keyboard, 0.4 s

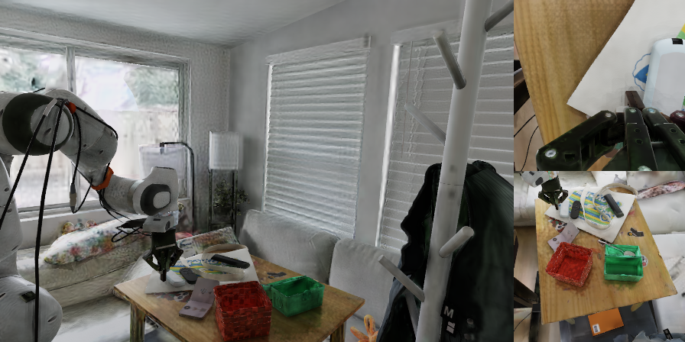R -272 487 983, -1 100 0, 75 1 66, 1. Camera 519, 1 14 99, 100 -4 0

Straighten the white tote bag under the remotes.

> d12 f3 w11 x1
